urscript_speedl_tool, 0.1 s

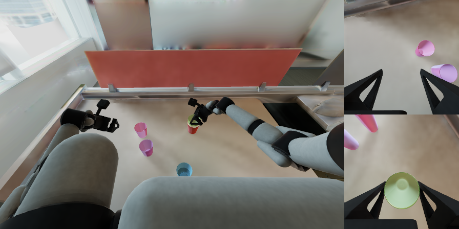R 126 584 532, -54 82 20, 38 3 92, 74. L -330 523 440, 16 82 55, 96 0 -27, 89. Base. Camera 706, 0 72 70, 100 1 0

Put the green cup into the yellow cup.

speedl(in_tool([-0.001, -0.004, 0.013, 0.00, 0.00, 0.00]), a=5) # right
rq_move(75) # right
speedl(in_tool([0.000, 0.000, 0.000, 0.00, 0.00, 0.00]), a=5) # left
rq_move(3) # left
set_base([0.000, 0.000, 0.00])
